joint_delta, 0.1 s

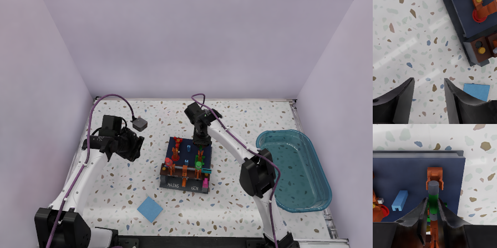R joints 35 131 123 -66 13 40, 406 -39 101, 33 -3 -94, -13 -99 -1, 13. L joints -7 82 71 -47 14 22, 330 236 178, 48 -31 -82, -54 -84 0, 44. Camera -94 14 996, 56 1 -83, 1 -100 -1

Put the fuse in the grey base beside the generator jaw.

R498493486511503503487 L500500500500500500501
